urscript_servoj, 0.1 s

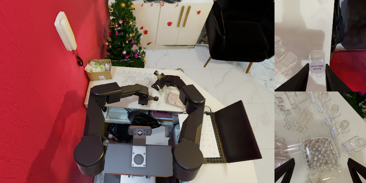R joints -68 19 95 -34 -67 37 17, 633 -118 57, 36 55 -75, 85 -53 1, 93. L joints 71 -8 -101 66 65 -30 -66, 451 -24 52, 1 -1 -100, -100 8 -1, 28. Camera -93 6 1211, 48 1 -88, 4 -100 1
servoj([-1.1849, 0.3401, 1.6587, -0.5962, -1.1761, 0.6453, 0.2992]) # right
rq_move(18) # right
servoj([1.2324, -0.1340, -1.7555, 1.1534, 1.1322, -0.5243, -1.1589]) # left
rq_move(183) # left

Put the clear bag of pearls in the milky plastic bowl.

servoj([-1.1707, 0.2851, 1.6849, -0.4782, -1.1324, 0.6831, 0.2264]) # right
rq_move(15) # right
servoj([1.2324, -0.1170, -1.7793, 1.1085, 1.0952, -0.6001, -1.1161]) # left
rq_move(194) # left
